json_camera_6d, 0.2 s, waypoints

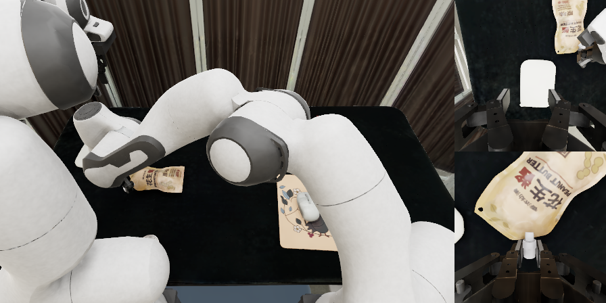R -329 112 918, 1 64 77, 66 58 -48, 18. L -383 -200 846, 1 64 77, -7 77 -64, 52. Camera 825, 0 -64 -77
{"right": {"position": [-0.329, 0.112, 0.918], "rotation": [0.755, -0.510, 0.413, 0.656, 0.579, -0.485], "gripper": 0.018}, "left": {"position": [-0.383, -0.200, 0.846], "rotation": [0.998, 0.047, -0.051, -0.069, 0.767, -0.637], "gripper": 0.052}}

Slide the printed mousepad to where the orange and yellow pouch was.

{"right": {"position": [-0.330, 0.118, 0.926], "rotation": [0.775, -0.489, 0.401, 0.632, 0.595, -0.497], "gripper": 0.000}, "left": {"position": [-0.383, -0.200, 0.847], "rotation": [0.998, 0.047, -0.049, -0.068, 0.767, -0.637], "gripper": 0.052}}
